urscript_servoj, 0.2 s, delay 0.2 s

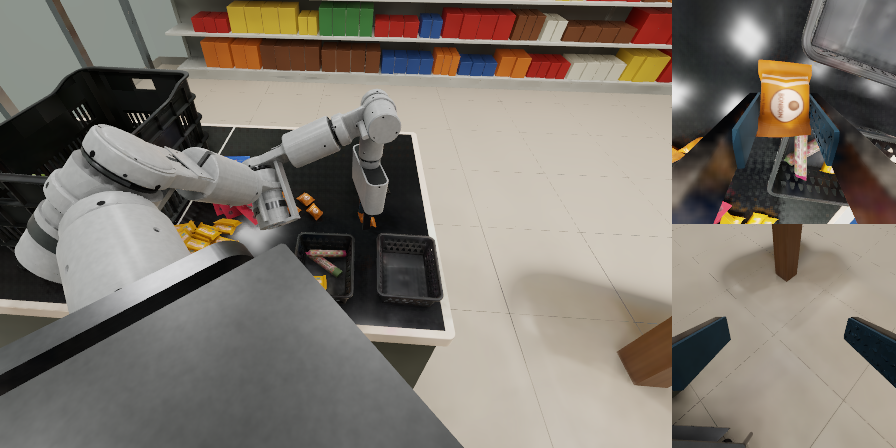R joints -98 76 100 -96 26 44 -15, 518 -413 -64, 73 3 -68, 4 -100 0, 94. L joints -129 -66 122 -93 -41 114 -6, 466 469 108, -1 0 -100, -46 -89 0, 35. Torso joints 255. Base. Head 52 46. Camera 38 42 711, 43 55 -72, 79 -62 0
servoj([-1.7147, 1.3239, 1.7434, -1.6793, 0.4519, 0.7723, -0.2560]) # right
rq_move(0) # right
servoj([-2.2472, -1.1463, 2.1295, -1.6193, -0.7225, 1.9836, -0.1006]) # left
rq_move(160) # left
set_torso([0.255])
set_base([0.000, 0.000, 0.0000])
set_head([0.9056, 0.8018])

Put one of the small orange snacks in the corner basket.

servoj([-2.3200, -1.3139, 2.2956, -1.5216, -0.6941, 1.9247, 0.0185]) # left
rq_move(255) # left
set_base([0.000, 0.000, -0.0024])
